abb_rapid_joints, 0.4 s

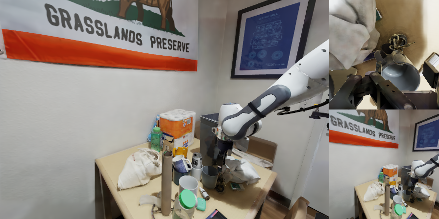R joints -4 15 -3 -127 1 142 -25, 546 -65 138, 0 0 -100, -28 96 0, 64. Camera 251 565 589, 76 -60 -23, -61 -79 2
MoveAbsJ [-3.9,15.2,-3.0,-127.2,0.9,142.3,-24.9], vmax, fine, tool0;
g_MoveTo 64.4;

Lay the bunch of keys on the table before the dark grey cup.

MoveAbsJ [-3.9,19.0,-2.8,-127.9,1.4,146.5,-25.4], vmax, fine, tool0;
g_MoveTo 42.1;
